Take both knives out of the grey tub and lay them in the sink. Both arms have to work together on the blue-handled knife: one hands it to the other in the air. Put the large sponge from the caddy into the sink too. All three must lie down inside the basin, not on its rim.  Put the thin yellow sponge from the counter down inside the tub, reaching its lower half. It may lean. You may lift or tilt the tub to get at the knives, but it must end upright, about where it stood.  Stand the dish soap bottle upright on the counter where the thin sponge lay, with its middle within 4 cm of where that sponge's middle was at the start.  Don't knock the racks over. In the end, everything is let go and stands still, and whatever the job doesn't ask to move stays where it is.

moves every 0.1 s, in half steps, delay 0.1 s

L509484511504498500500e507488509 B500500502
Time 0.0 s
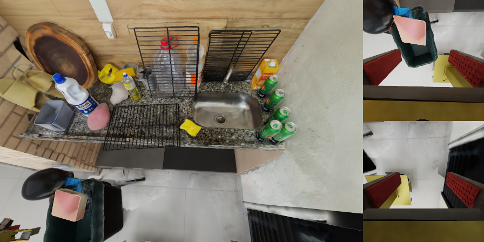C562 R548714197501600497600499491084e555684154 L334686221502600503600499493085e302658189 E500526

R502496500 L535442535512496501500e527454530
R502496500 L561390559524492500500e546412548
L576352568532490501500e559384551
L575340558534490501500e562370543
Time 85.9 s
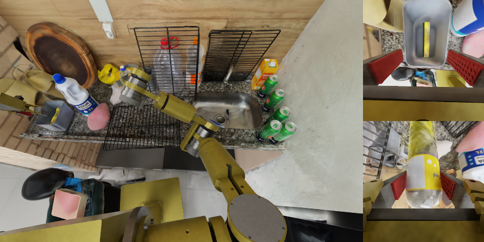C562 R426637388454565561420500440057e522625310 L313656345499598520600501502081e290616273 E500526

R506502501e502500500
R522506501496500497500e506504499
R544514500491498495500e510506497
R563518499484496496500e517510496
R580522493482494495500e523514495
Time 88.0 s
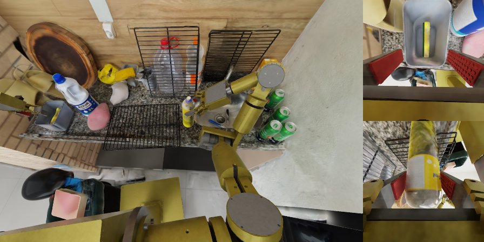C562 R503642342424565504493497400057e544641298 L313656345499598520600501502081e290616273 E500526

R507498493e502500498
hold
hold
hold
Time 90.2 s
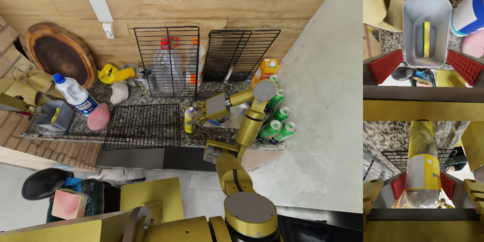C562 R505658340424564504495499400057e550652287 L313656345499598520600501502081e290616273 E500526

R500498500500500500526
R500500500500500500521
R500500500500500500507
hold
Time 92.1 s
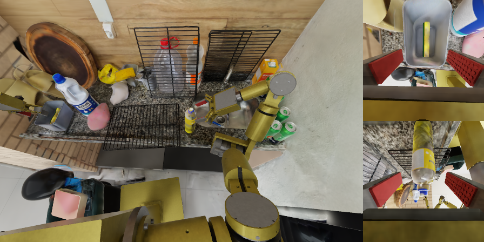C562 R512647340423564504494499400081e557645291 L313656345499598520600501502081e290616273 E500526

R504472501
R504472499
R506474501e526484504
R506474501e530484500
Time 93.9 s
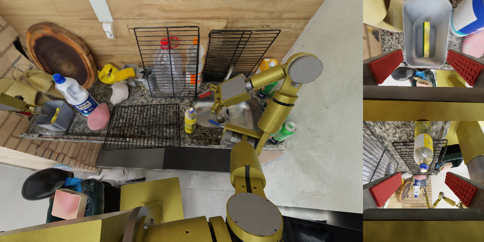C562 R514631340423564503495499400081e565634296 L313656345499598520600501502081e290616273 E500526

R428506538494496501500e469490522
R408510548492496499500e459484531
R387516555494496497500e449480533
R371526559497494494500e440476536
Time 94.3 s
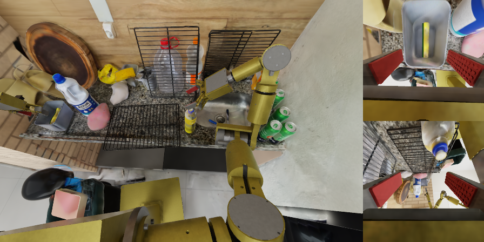C562 R497633349423564499496494400081e558632301 L313656345499598520600501502081e290616273 E500526

R359536559498492488500e432468539
R351542556504492482500e426462538
R347548552511492477500e420460535
R350554550518492474500e415456531
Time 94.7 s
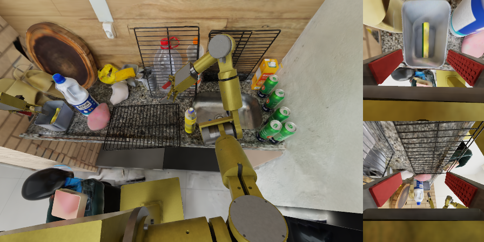C562 R467642362430572497500496400081e544625308 L313656345499598520600501502081e290616273 E500526

R356554549526490471500e412452526
R366548548533488468500e410448520
R376536547541486469500e411444514
R388522549545484470500e416446507
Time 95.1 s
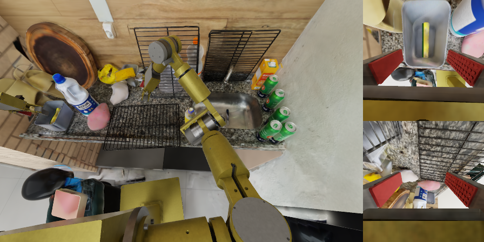C562 R438653374447584510508517402081e525615313 L313656345499598520600501502081e290616273 E500526

R400508549547484470500e419446501
R409492548548482474500e426450496
R420480541546482476500e437456491
R433472535541484480500e445460490
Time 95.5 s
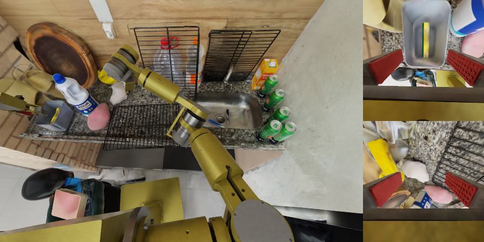C562 R417654385462586534526546415081e509605314 L313656345499598520600501502081e290616273 E500526

R442470528534486485500e457468490
R459476520526490489500e469478492
R475484509515494494500e482488496
R492494503505496497500e494494497
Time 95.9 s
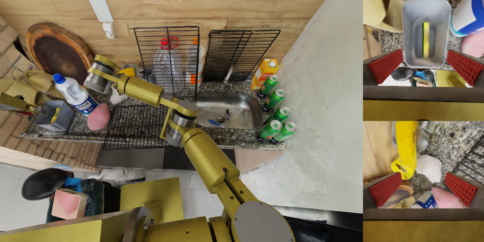C562 R406649390466580550539560430081e501599312 L313656345499598520600501502081e290616273 E500526

hold
hold
hold
hold
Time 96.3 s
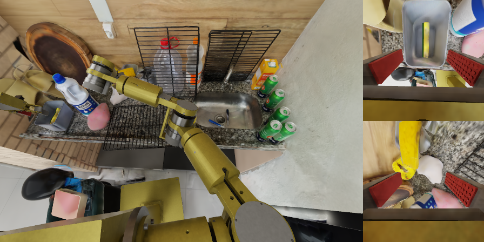C562 R406649391467579551540561432081e500598312 L313656345499598520600501502081e290616273 E500526

R499502504506502503495
R499506508509502505495
R502514514513504506495
R503516519517506508492e514578490
R503520519519504509492e510592483
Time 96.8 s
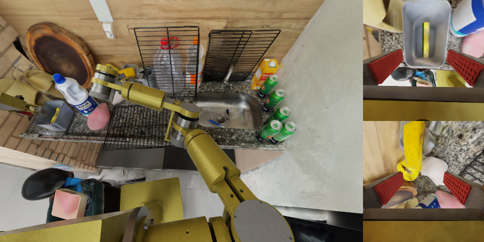C562 R406649394465573559535568436076e504605312 L313656345499598520600501502081e290616273 E500526

R500524516519504511492
R501524518521504509492
R503522521521506509492
R503522521519506509492e501576466
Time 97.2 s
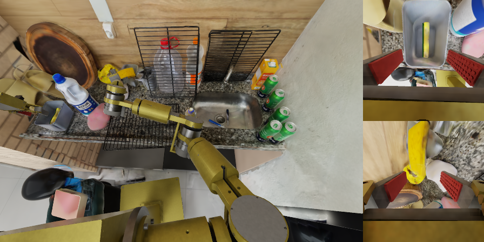C562 R406653399462560571527580447064e507621308 L313656345499598520600501502081e290616273 E500526

R503522519519504509492e494582457
R500524516517504510493
R501524518517506508493
R499518518514504504500
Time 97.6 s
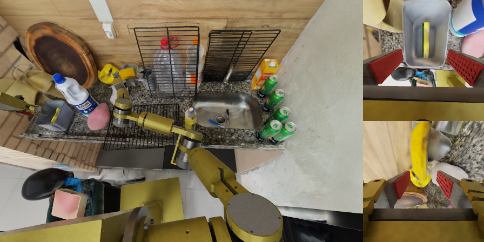C562 R406656403461546580519589458052e507634302 L313656345499598520600501502081e290616273 E500526

R496512518508502501500e483522477
R493506519e478510483
R490508517
R491502519
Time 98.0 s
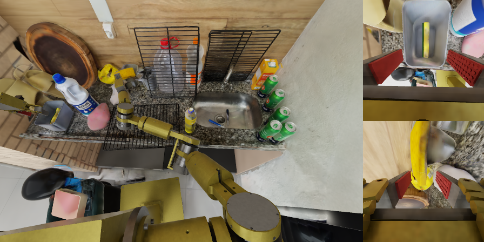C562 R405659406462541583518591463051e505637299 L313656345499598520600501502081e290616273 E500526

R491500519
R494500515
R494500511
R497500506500500500495
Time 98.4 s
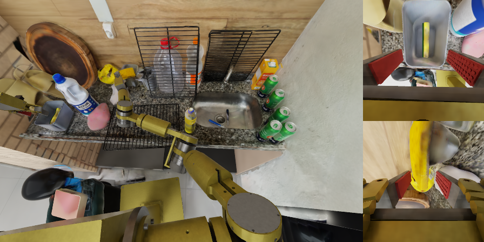C562 R403660410462541583518591463051e503635299 L313656345499598520600501502081e290616273 E500526

R500498502500500500495
R500498500500500500492
R500500500500500500492
R500500500500500500492
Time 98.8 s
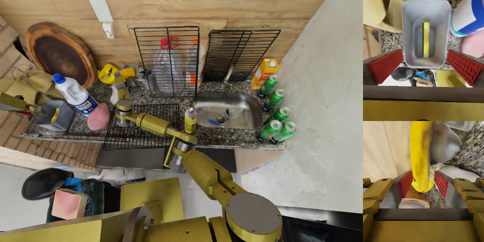C562 R403660410462541583518591463043e502634299 L313656345499598520600501502081e290616273 E500526

R500500500500500500492
R500500500500500500492
R500498500500500500492
R500498500500500500492
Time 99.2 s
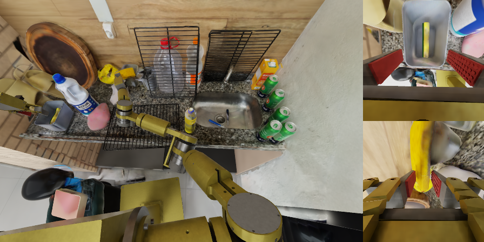C562 R403660410462541583518591463030e502634299 L313656345499598520600501502081e290616273 E500526

R500500500500500500492
R500500500500500500492
R500500500500500500492
R500498500500500500492
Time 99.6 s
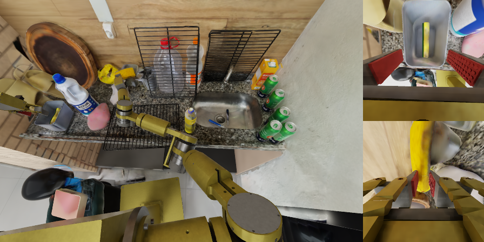C562 R403660410462541583518591463019e502634299 L313656345499598520600501502081e290616273 E500526

R500498500500500500492
R500500500500500500493
R500500500500500500495
R500500500500500500494
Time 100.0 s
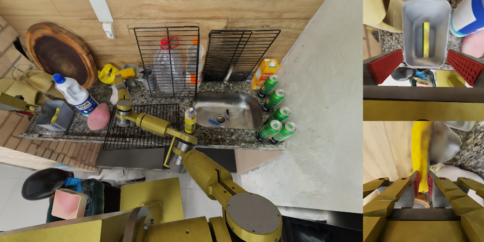C562 R403660410462541583518591463014e502634299 L313656345499598520600501502081e290616273 E500526

R500498500500500500506
hold
R500494500
R500492498
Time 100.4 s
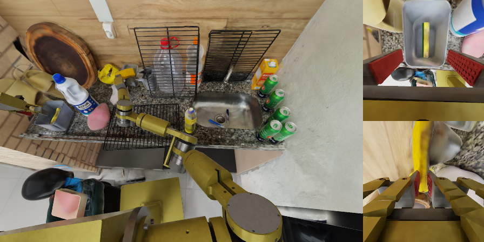C562 R403660411462541583518591463013e502634299 L313656345499598520600501502081e290616273 E500526

R500482498
R500476498
R500472498
R498472498500500500506
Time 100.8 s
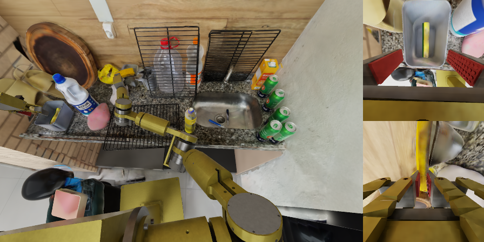C562 R403656410462541583518591463011e502633300 L313656345499598520600501502081e290616273 E500526

R498472498
R500474498
R501474496500500500506
R499476492
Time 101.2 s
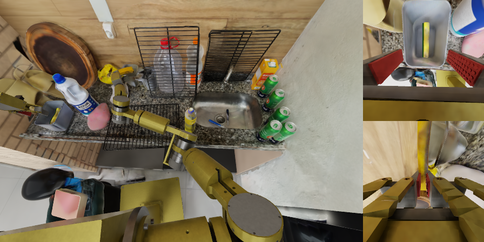C562 R403651410462541583518591463009e502632301 L313656345499598520600501502081e290616273 E500526

R498484486
R499490480
R497494475
R498496473
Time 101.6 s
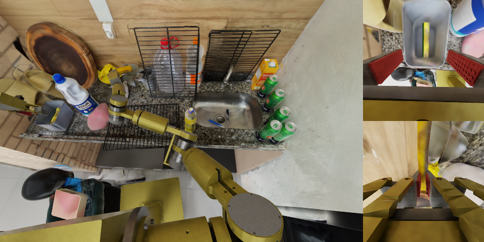C562 R403647406462541583517591463008e502632301 L313656345499598520600501502081e290616273 E500526

R498496473
R497496475
R497496475
R500496474
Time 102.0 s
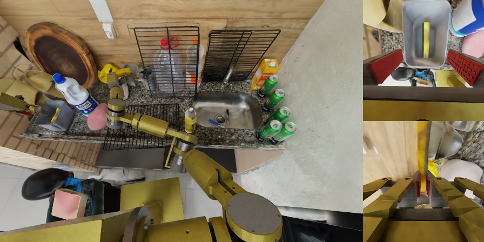C562 R402646401462541583517591462008e502634300 L313656345499598520600501502081e290616273 E500526

R500496474
R497496475
R497498475498498500500
R500498474496498499500e493510489
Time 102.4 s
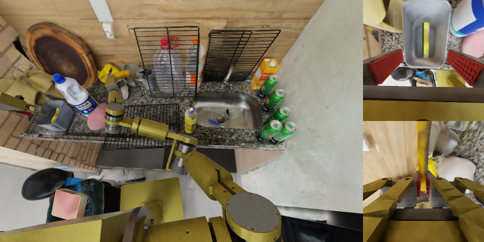C562 R402646396462541583517591462008e502636298 L313656345499598520600501502081e290616273 E500526

R504502474489500494500e487496494
R504504474483498492500
R503498476481498491500
R505502477479500491500
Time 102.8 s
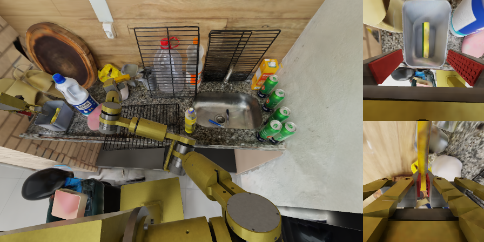C562 R403648390463551578523586454008e500635298 L313656345499598520600501502081e290616273 E500526

R504500474479498491500
R506502475479498491500e491454521
R505500477481498491500e494446525
R507500479481498489500
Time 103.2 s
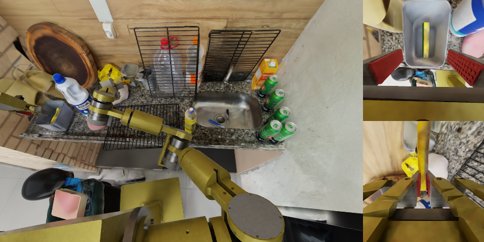C562 R404649384466565568528576441008e497627301 L313656345499598520600501502081e290615273 E500526

R504498488489500494500
R500496488490500497500
R504504482487498494500e500456516
R502500484487498494500e503452521
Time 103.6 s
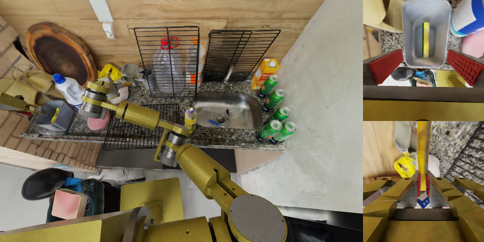C562 R405650381469574560533567434008e494620303 L313656345499598520600501502081e290615273 E500526

R507496491491500493500
R504494486491500495500
R504496488490498497500
R503488490e506468513
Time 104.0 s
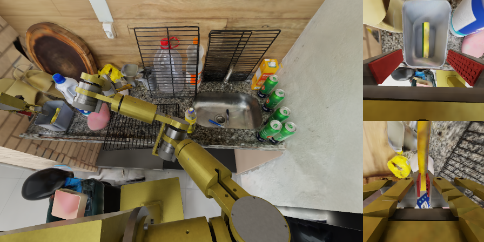C562 R406650378472580554536560429008e494613306 L313656345499598520600501502081e290615273 E500526

R503480490e510468514
R507474493
R503474490
R501480494
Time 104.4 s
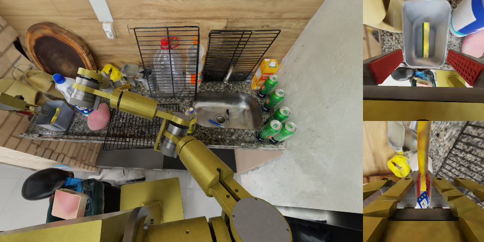C562 R407646376473581552537559428008e495609308 L313656345499598520600501502081e290615273 E500526

R503486496e503480506
R502494498e503482505
hold
hold
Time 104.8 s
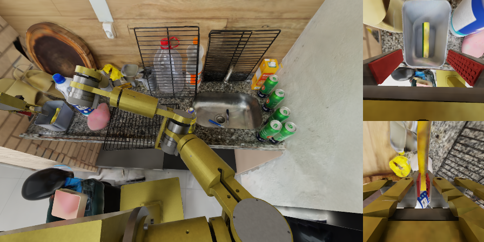C562 R408644375473581552536559428008e496607308 L313656345499598520600501502081e290615273 E500526

hold
R506500501498502500500e498496500
R524502503494502499500e508504503
R550506507490504503500e522518505
R577510511483508504500e537530507
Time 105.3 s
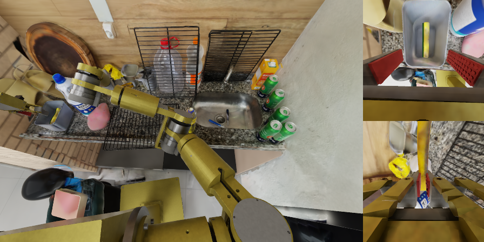C562 R411644376473582550535557426008e498607309 L313656345499598520600501502081e290615273 E500526

R601514512481508505500e547538509
R621514513479510507500e558546506
R643516514479512509500e564550503
R660514510480514511500e569554498
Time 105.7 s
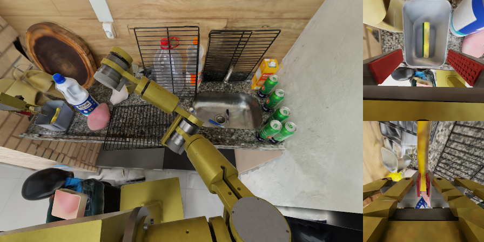C562 R434647378473588540528547416008e508616310 L313656345499598520600501502081e290615273 E500526

R675518505480516509500e572556492
R684518498482516510500e572552488
R688518488486516510500e573552482
R685518478491516509500e570548478
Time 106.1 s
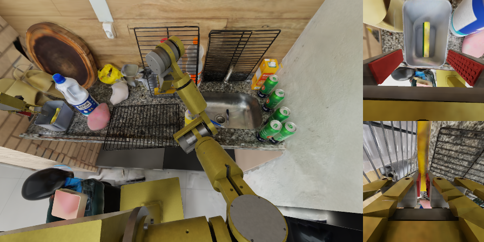C562 R472650378470590530516536408008e523627309 L313656345499598520600501502081e290616273 E500526

R676518470493516505500e566542477
R661516462493516503500e558534476
R639514459495514503500e549528479
R612512463497512504500e539522479
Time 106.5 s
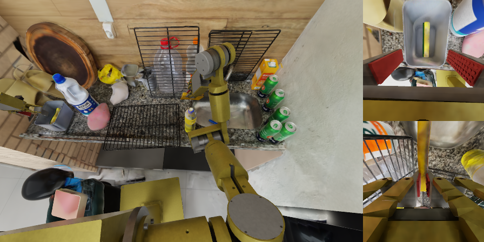C562 R508654371470591529505532405008e536635304 L313656345499598520600501502081e290616273 E500526

R583508469498508502500e529516484
R547504480e517508492
R517500494e506502497
hold
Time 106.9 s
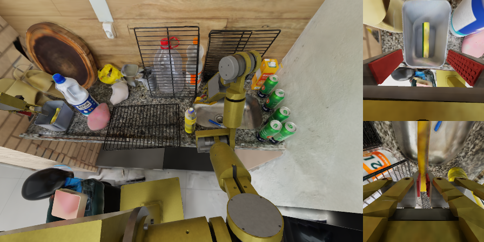C562 R523655365470591529500530405008e541638301 L313656345499598520600501502081e290616273 E500526

hold
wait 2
R502502502e503504496
R505512511504498499500e512510489
R509528521508496497500e525520481
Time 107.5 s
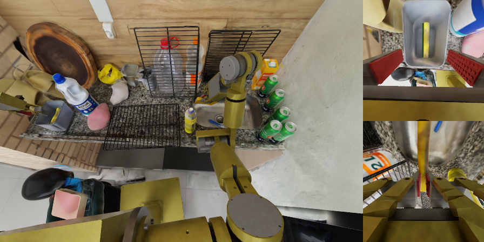C562 R523656366470591530500531405008e543639300 L313656345499598520600501502081e290616273 E500526

R514542530510494497500e538528471
R521554535511490495500e549530464
R525564536513488494500e559532456
R528570534515488494500e564534446
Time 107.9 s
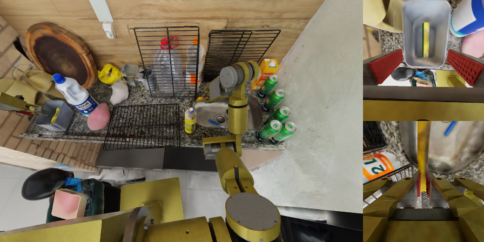C562 R526663372470589535506538408008e549644295 L313656345499598520600501502081e290616273 E500526

R530576530515486494500e567530441
R531580525515484492500e569524437
R530582518515484492500e572518433
R529580510515484492500e570512435
